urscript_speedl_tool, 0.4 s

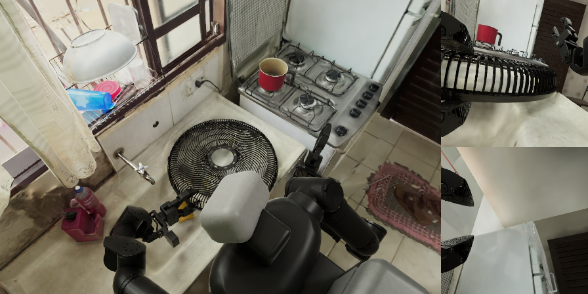R 406 862 705, 36 -69 63, 25 72 65, 45. L -93 1125 544, 79 10 61, 6 97 -24, 63. Camera 1265, 0 82 58, 100 0 0

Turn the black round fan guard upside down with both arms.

speedl(in_tool([0.000, 0.000, 0.000, 0.00, 0.00, 0.00]), a=5) # right
rq_move(131) # right
speedl(in_tool([-0.001, 0.000, -0.001, -0.02, 0.01, 0.00]), a=5) # left
rq_move(86) # left
